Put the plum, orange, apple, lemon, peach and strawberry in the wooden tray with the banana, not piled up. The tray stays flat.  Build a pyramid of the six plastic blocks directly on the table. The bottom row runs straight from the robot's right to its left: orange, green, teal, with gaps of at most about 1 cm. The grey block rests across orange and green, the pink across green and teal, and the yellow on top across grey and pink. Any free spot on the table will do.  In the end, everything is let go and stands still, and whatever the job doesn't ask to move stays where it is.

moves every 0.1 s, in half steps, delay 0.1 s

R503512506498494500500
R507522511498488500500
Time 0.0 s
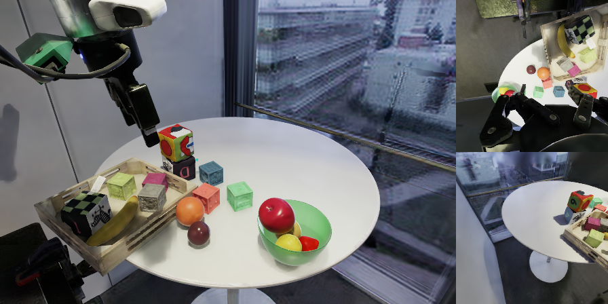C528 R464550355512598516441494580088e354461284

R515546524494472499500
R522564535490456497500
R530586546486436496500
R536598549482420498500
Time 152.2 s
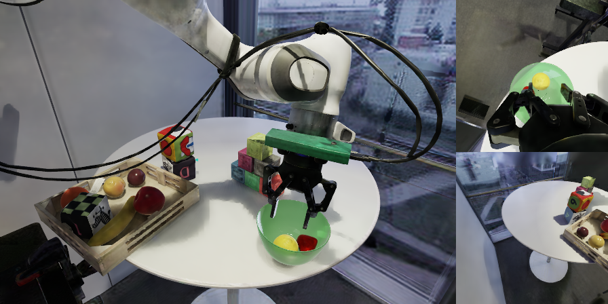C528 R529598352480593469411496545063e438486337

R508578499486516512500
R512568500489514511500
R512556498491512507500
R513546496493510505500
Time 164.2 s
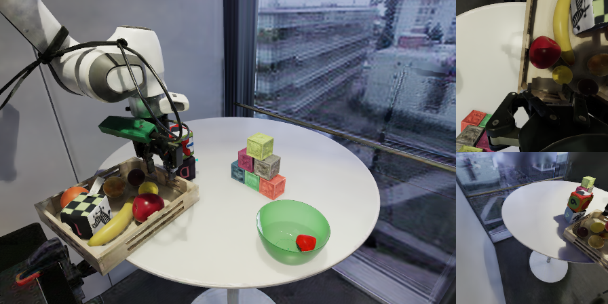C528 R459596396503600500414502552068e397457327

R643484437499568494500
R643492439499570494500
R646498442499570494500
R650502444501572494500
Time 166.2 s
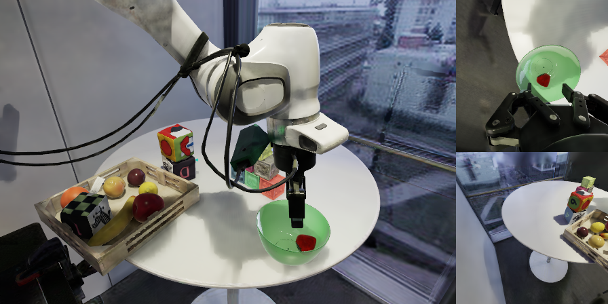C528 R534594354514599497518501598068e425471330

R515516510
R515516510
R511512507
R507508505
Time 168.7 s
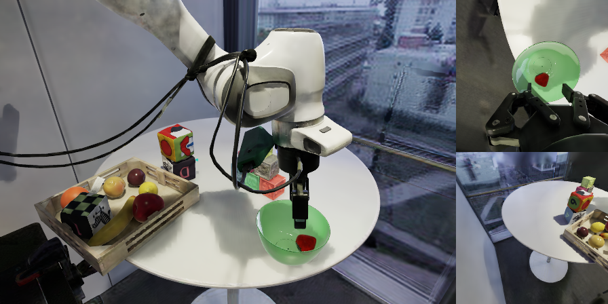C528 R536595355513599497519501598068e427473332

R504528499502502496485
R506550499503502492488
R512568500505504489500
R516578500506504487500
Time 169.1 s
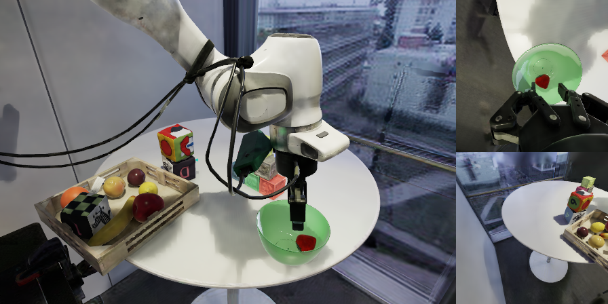C528 R535597355513599497520500598053e427473332

R518580502505504489500
R520572504503504488500
R521564507503502490500
R523554507503502492500
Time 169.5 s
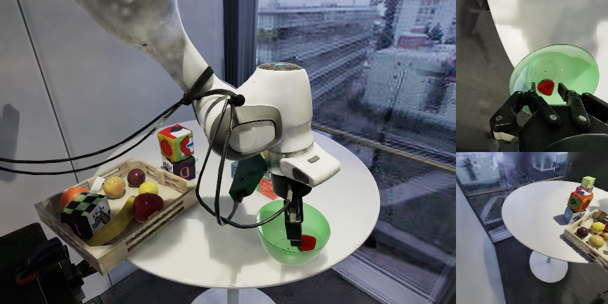C528 R536608354518598499522497598053e430476334

R521546509505502495500
R521538509505502495500
R521530509
R521526509
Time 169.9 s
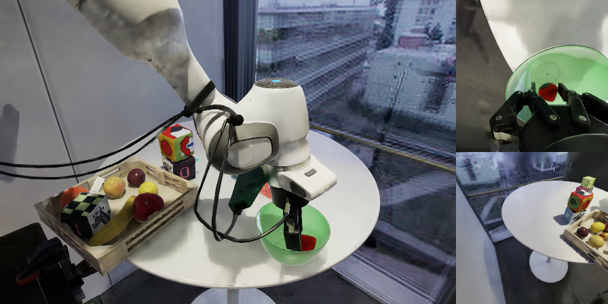C528 R536613353520598499523496597053e433479335

R521522511
R521520511
R521516511
R521516511
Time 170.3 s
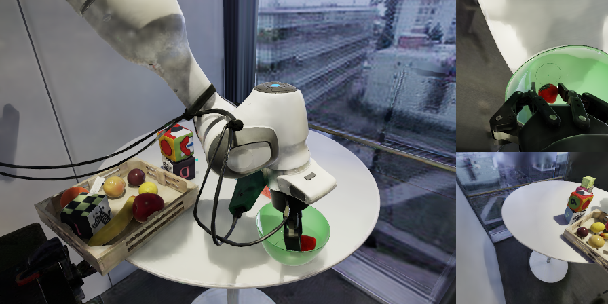C528 R536614353520598499523496597053e434480335

R521514511
R521514511
R519514510
R515510506
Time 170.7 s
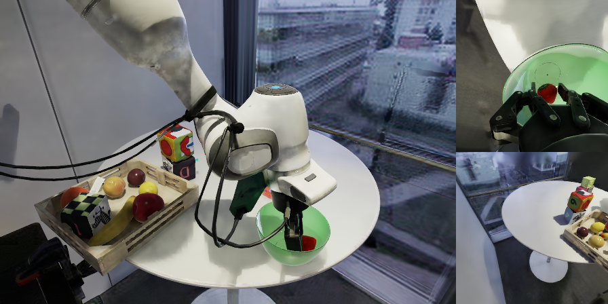C528 R537615354521598500523495597053e434480335

R509506505
R504502502
hold
R498496500
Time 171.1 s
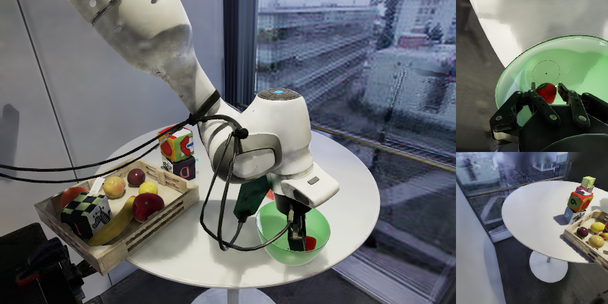C528 R539616355522598500523495597053e436482335

R498496500
R496498500
R496498500
R496498500
R496498500
R496498500
R496498500
R496498500500500500460
R496498500500500500460
R496498500500500500460
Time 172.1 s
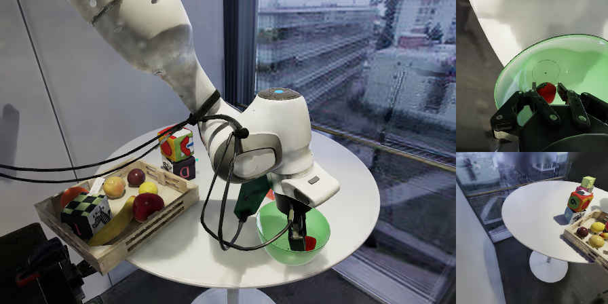C528 R539616355522598500523494597046e436482335

R496498500500500500460
R496498500500500502461
R496498500500500502461
R496498500500500502461
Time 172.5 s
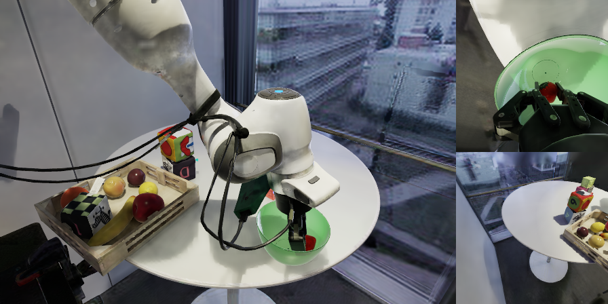C528 R540616355522598500523494597040e436482335

R496498500
R496498500
R496498498
R496498500
R496498498
R496500498
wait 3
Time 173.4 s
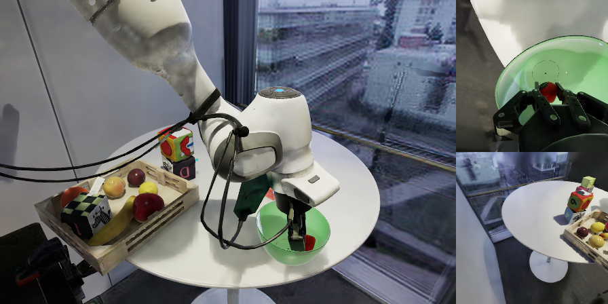C528 R539616355521598500523495597040e436481335

R498482498
R498464500500498500490
R492422503498494500490
R485388504498490502490
R451362520498482502490
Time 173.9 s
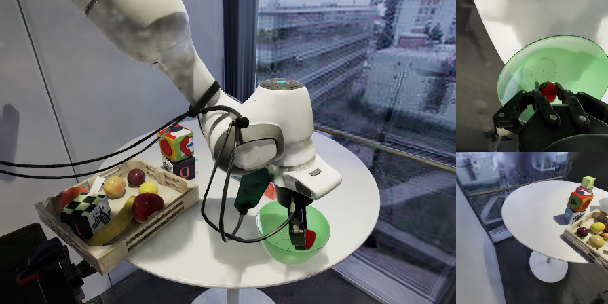C528 R539613356521598501522494597040e434480334

R417350534496476503490
R372382554496470503490
R340418567493468505490
R324468573495464505490
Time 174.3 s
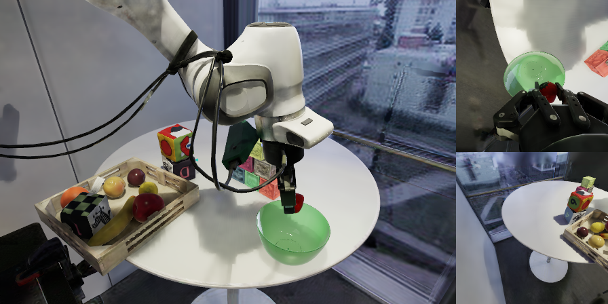C528 R529591363518598504510494599039e421468329

R317504576496464503490
R321526576496464503490
R329532577498464500490
R339532581500466498490
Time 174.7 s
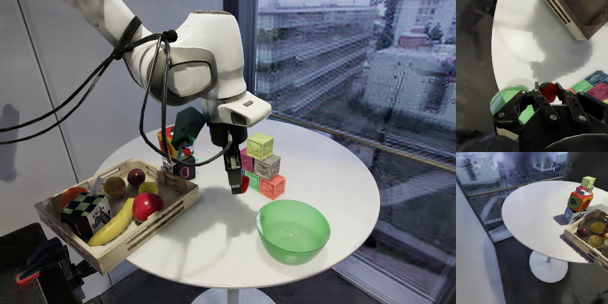C528 R501591376511599505491496600039e407460326

R343530581500468496490
R355526579502472496490
R367522576503476494490
R393516565505484495490
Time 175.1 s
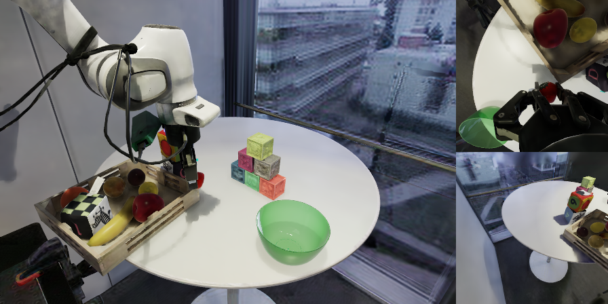C528 R475596388507600506473496596039e400458326

R414514556505490493490
R444508541505494493490
R466504532503498492490
R489500523503500492490
